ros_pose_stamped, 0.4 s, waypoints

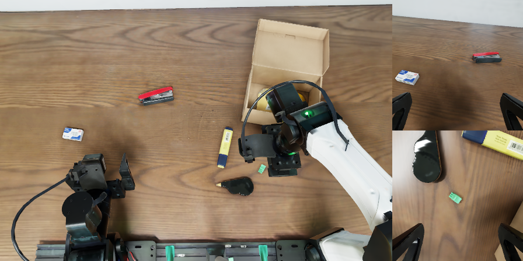R 231 -138 103, -2 14 -99, 100 7 -1, 79. L 218 264 138, 93 4 -36, 7 -100 6, 93. Camera 28 37 895, 33 1 -95, -1 -100 -1
right_pose: {position: {x: 0.2309, y: -0.1379, z: 0.1033}, orientation: {x: -0.679, y: -0.731, z: -0.046, w: 0.053}}
right_gripper: {position: 0.0787}
left_pose: {position: {x: 0.2181, y: 0.2635, z: 0.1381}, orientation: {x: 0.823, y: 0.044, z: 0.566, w: 0.006}}
left_gripper: {position: 0.0928}

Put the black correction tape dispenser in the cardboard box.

right_pose: {position: {x: 0.1791, y: -0.0975, z: 0.0973}, orientation: {x: -0.659, y: -0.740, z: -0.085, w: 0.105}}
right_gripper: {position: 0.0782}
left_pose: {position: {x: 0.2182, y: 0.2635, z: 0.1382}, orientation: {x: 0.823, y: 0.044, z: 0.567, w: 0.006}}
